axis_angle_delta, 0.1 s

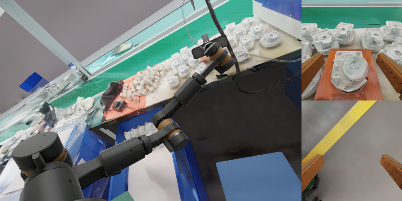R 358 -433 -393, 24 -3 -97, 0 -100 4, 72. L 896 488 81, 68 57 -46, 65 -76 1, 63. Base. Head 53 59. Camera 332 36 511, 24 76 -61, 61 -60 -51

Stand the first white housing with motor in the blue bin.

right position: 0.0 0.0 0.0; rotation: 0.15 0.62 0.77 0.1
left position: 0.2 0.3 0.4; rotation: -0.61 0.79 0.07 6.6; gripper: 6.2
base: 0.0 0.0 0.0
head: -0.1 -0.2
